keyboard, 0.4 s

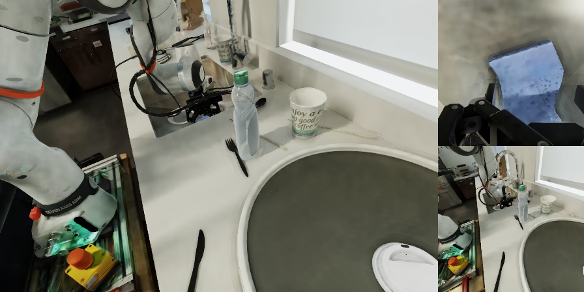R -160 569 770, 0 100 -3, -96 -1 -28, 87. Camera 415, -12 67 73, 98 18 0

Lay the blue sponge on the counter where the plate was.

> r1 w1 x43
